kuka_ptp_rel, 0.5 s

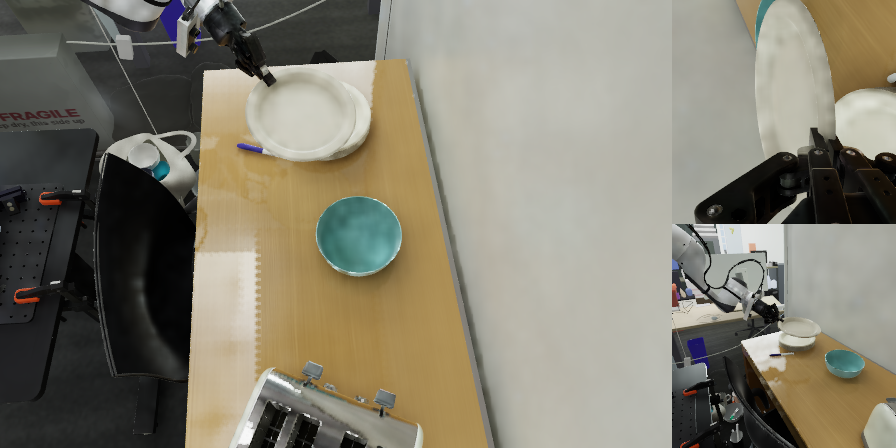R joints 76 51 -40 -100 -42 127 35, 607 282 179, 57 -68 -45, -29 35 -89, 6. Camera 692 -448 930, 4 46 -89, 100 -7 1

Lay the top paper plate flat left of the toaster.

PTP_REL {A1 2.52, A2 -6.42, A3 -2.68, A4 -12.18, A5 -3.11, A6 2.20, A7 5.47}
GRIP(0.0)
